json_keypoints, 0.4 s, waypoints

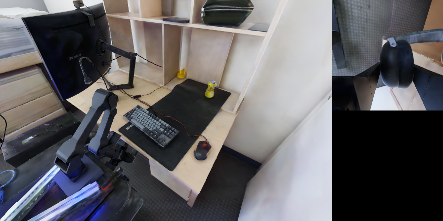R 219 7 -154, 42 -3 -91, 90 9 42, 46. Camera -6 -467 618, 63 42 -65, 56 -83 0
{"arm": {"points": [169.1, 10.1, -45.5, 189.7, 4.0, -168.1, 249.3, 10.1, -140.7]}}

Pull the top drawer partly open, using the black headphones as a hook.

{"arm": {"points": [172.9, 3.3, -48.4, 214.9, -16.1, -159.6, 234.2, -9.6, -151.3]}}
